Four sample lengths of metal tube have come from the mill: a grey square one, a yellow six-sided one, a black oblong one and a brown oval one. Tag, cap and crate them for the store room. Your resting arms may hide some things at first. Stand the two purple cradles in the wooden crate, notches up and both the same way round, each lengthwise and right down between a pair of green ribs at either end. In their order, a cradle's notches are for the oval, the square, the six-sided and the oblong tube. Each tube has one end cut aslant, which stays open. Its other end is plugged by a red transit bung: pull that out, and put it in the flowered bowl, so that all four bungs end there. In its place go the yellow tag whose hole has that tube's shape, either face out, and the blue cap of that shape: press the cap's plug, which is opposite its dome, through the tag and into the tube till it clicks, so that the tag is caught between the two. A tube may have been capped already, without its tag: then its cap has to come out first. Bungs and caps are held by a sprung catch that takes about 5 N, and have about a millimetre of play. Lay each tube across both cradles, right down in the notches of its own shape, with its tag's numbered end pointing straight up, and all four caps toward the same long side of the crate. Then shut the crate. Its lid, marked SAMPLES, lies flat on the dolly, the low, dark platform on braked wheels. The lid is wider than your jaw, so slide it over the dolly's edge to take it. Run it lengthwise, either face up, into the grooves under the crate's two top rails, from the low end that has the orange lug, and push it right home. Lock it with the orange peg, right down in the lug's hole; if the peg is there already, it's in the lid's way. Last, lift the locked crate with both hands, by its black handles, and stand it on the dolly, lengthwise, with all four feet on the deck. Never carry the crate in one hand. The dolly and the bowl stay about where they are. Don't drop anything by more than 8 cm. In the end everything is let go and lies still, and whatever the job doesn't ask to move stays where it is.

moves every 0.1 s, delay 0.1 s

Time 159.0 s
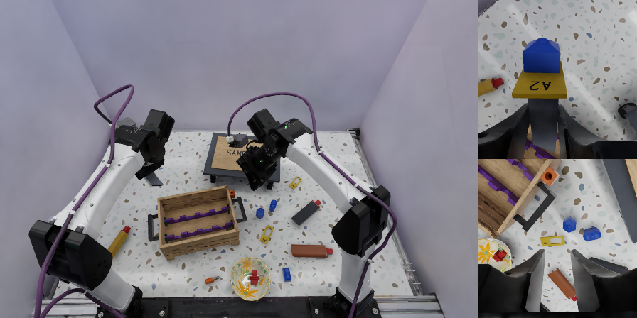C552 R512673357460591512552512584030 L431662364449574544567502575028

R411510484519454514500 L489479498508497501490
R415522479518458514500 L489481498507497501490
R420535473515462513500 L489481497507497501490
R442545465508469508500 L490483497507497501490
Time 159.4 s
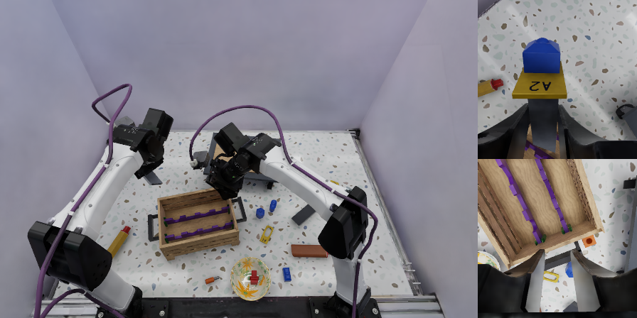C552 R488678350448585505512501599030 L430661365449573545566500575028

R459547461504475504500 L493488499505498501490
R476537467500482501500 L497495501
R486528472499487500500 L500501502
R490515483499492502500 L501504502
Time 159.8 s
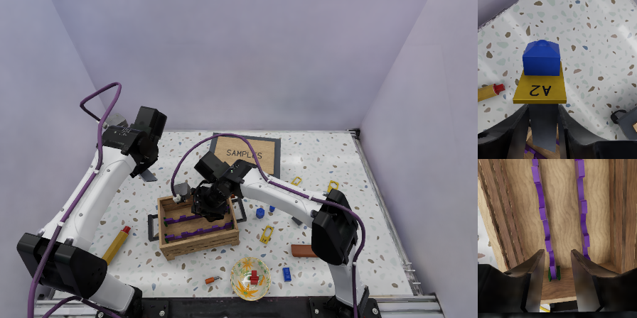C552 R478692339448586495489499599030 L428656364447569549564496576028

R494509488499495502500 L502504502
R494504491499496503500 L502504502
R494501493499496503500 L502504502
R494501492499496503500 L502504502
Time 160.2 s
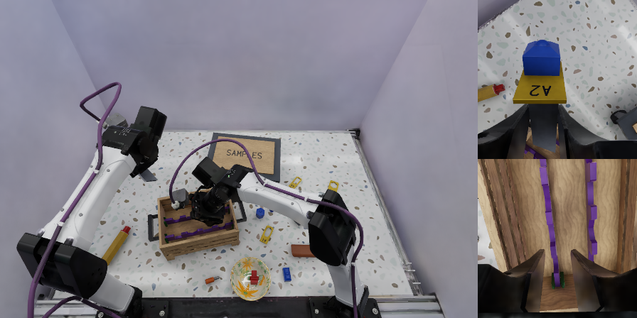C552 R477695337449586494486499599030 L428656364447569549564496576028

R495501491499496502500 L501504501
R496501492499497502500 L501503500
R497499494499497501500
R498498497
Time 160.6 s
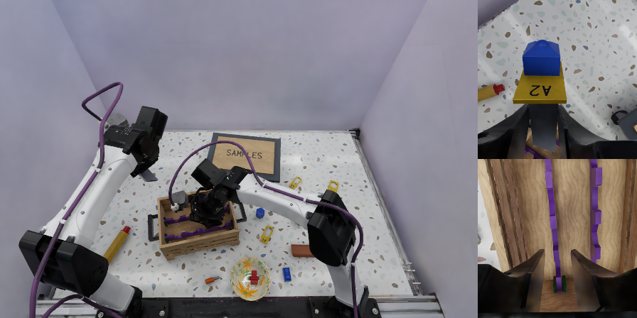C552 R476695335448585492484500599030 L428656364447570548564497576028

R499497500
R500497501
R500498501
R500498501
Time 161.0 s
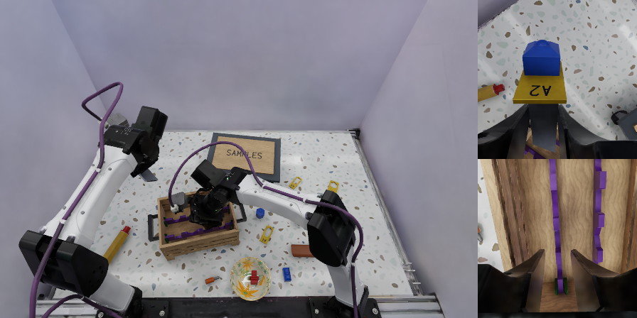C552 R476695335448585491482500598030 L428656364447570548564497577028

R500498501
R500498501
R500498501
R500498501
R500498501
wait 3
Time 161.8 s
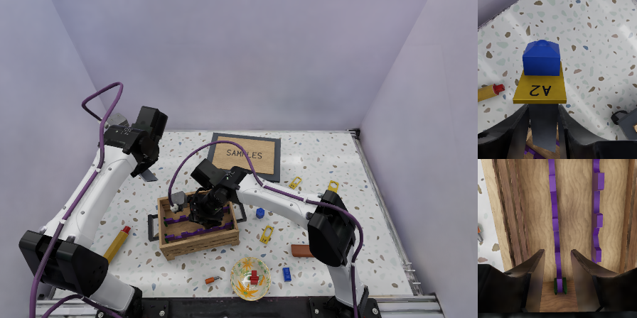C552 R475695335447585491482500598030 L428656364447570548564497577028

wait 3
R499503501
R498506500
R495511500499500499500
R492517500498499498500
R489522499498498497500
R488523497498498497500
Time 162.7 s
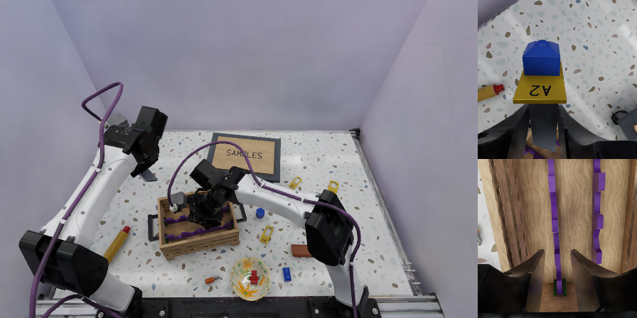C552 R475697335448585490482501598030 L428656364447570548564497577028

R490519495498498497500
R493513496
R494509498
R495509498499499499500
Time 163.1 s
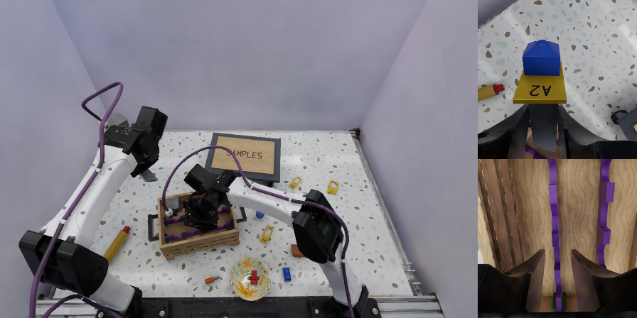C552 R472702334451586488481503598030 L428656364447570548564497576028

R494511498
R494512497499499498500
R495512496
R495511496499499498500
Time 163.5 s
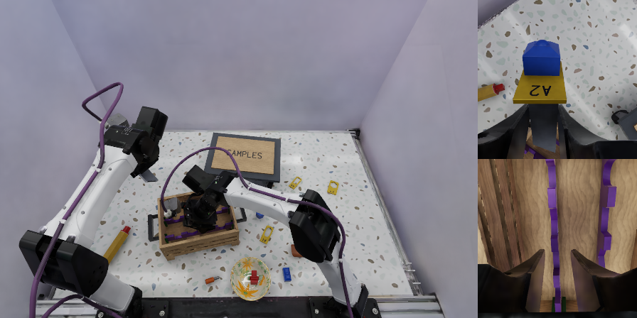C552 R471704334452587487480503598030 L428657364447570548564497576028

R497508497
R498507498
R500506498
R500505498
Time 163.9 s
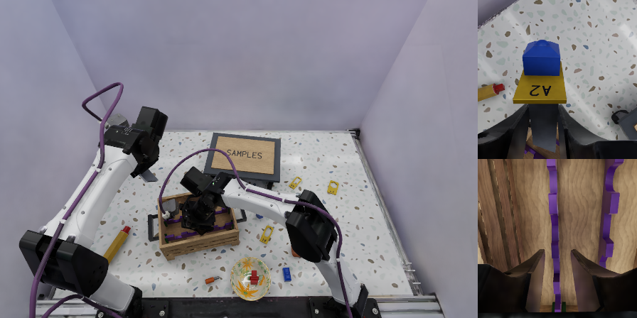C552 R470705334452587486479504598030 L428657364447570548564497576028

R500505498
R500505498
R500505498
R500504498
R500502499
R501500501
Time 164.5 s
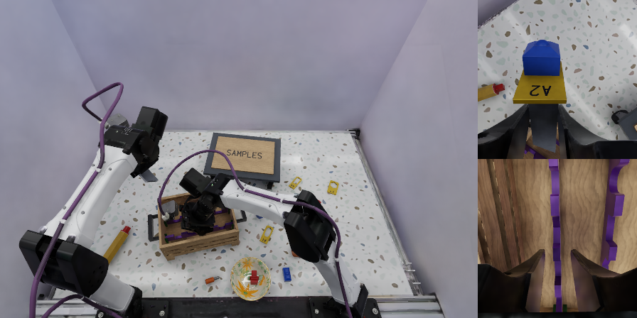C552 R469706333453587486479505598030 L428657364447570548564497576028

hold
hold
R501500501500500500470
R501500501500500500470
R500500501500500500482
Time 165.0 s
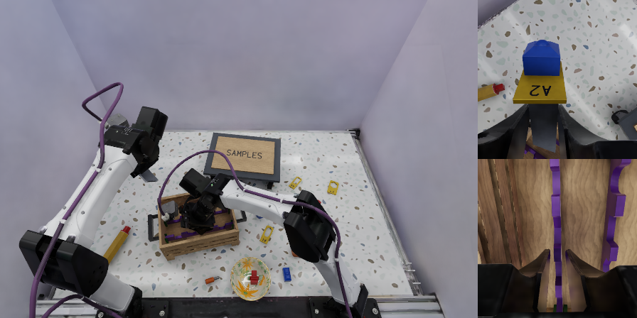C552 R469706333453587486479504598013 L428657364447570548564497576028

R501500500500500500493
R501500500499500500493
R501500500499500500493
R501498500
R502495499
R504490498499500499493
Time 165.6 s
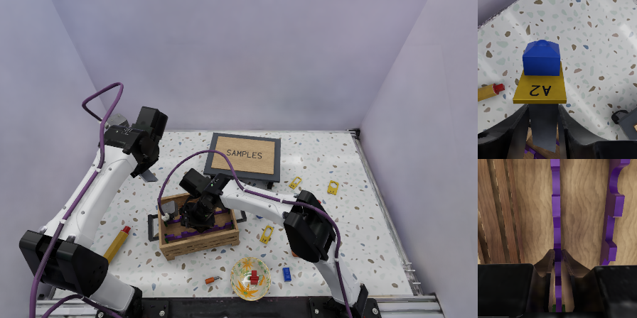C552 R469706333453587486478504598008 L428657364447570548564497576028

R505485497498500498493
R505477497
R505472497498502498493
R505470498498507498493
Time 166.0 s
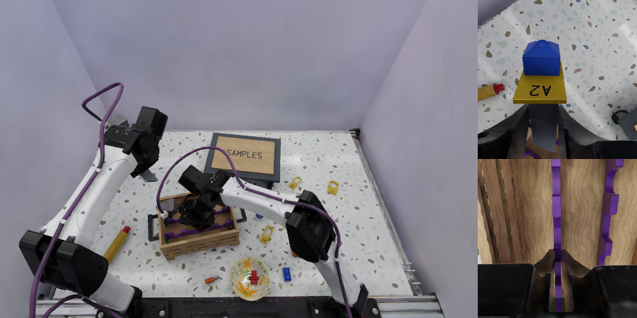C552 R470702333454587485478504597008 L428657364447570548564497576028

R506470498498512497493
R508466498498514497493
R510461498499515497493
R522459502499514496493
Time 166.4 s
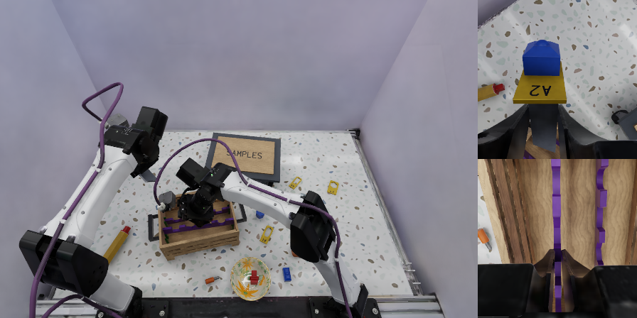C552 R470694334454588488486507599008 L428657364447570548564497576028

R534459506499513494493
R550460518503503496493
R562458530508494499493
R583464537509490499493
